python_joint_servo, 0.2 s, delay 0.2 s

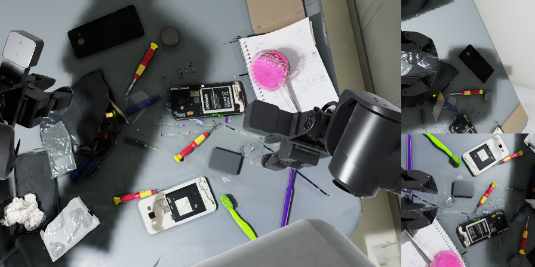R joints -30 -44 55 -125 -18 76 30, 341 -114 56, 11 31 -95, 93 -36 0, 26. L joints -21 40 -19 -105 19 73 -29, 509 263 101, 42 -30 -86, -58 -82 0, 27. Camera 155 42 1146, 21 -3 -98, -14 -99 0
right.servo_j([-0.521, -0.771, 0.960, -2.173, -0.312, 1.331, 0.530])
right.gripper.move(0.026)
left.servo_j([-0.372, 0.702, -0.334, -1.830, 0.333, 1.268, -0.507])
left.gripper.move(0.027)

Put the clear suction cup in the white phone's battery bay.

right.servo_j([-0.542, -0.701, 1.009, -2.063, -0.279, 1.285, 0.523])
left.gripper.move(0.026)
